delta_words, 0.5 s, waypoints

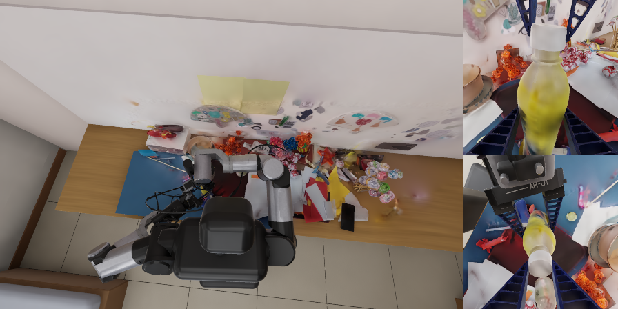R -142 1002 211, -14 99 -7, -49 -1 87, 31. L -156 1096 200, 73 23 65, 68 -8 -73, 56. Camera 1244, -1 94 34, 100 1 0

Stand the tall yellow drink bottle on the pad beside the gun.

R left 2 down 11 near 2 tipnear 1 cw 7 close 31 L near 1 tipaway 0 close 41
